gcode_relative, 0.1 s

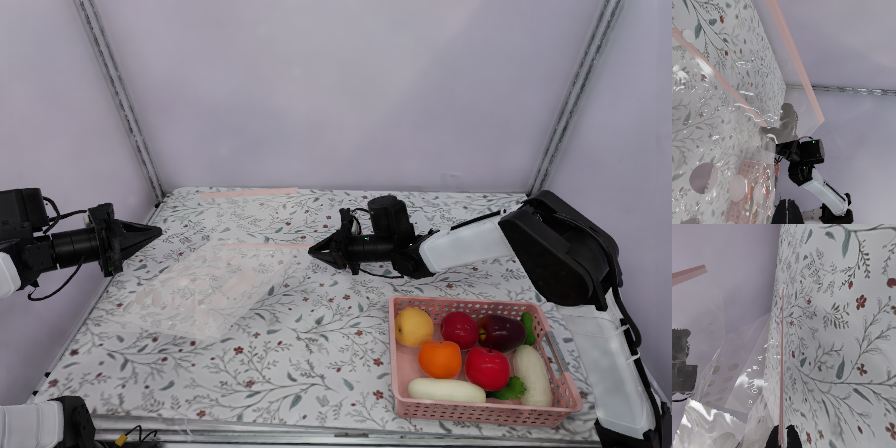R 377 67 121, 23 93 -30, 13 -34 -93, 2. L 302 341 240, 61 -75 -25, 18 -18 97, 0. Camera -181 6 668, 76 2 -64, 2 -100 -1

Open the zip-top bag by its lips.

T1 G91 G1 X0.7 Y-0.2 Z-0.3 A0.0 B0.0 C0.0 S0.0
